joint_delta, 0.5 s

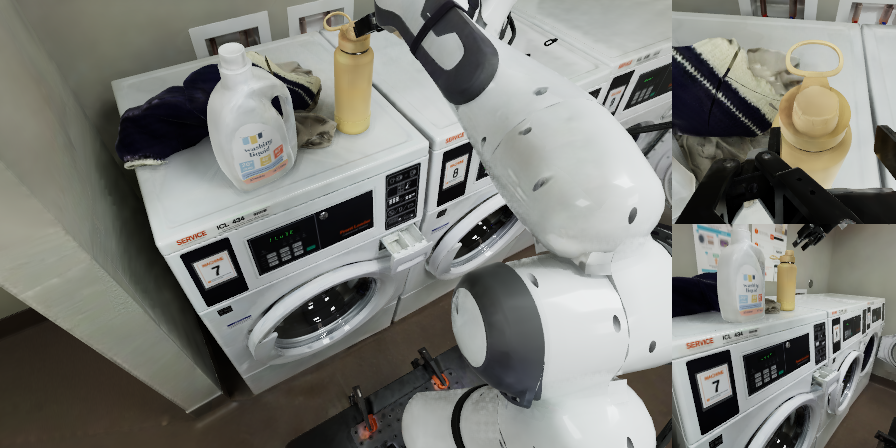R joints -37 -6 15 -98 36 139 134, 673 -194 277, 81 9 -58, 10 -99 -1, 71. Camera 34 242 641, 53 -29 -80, -48 -87 0

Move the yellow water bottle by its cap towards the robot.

R519554514525520564476501
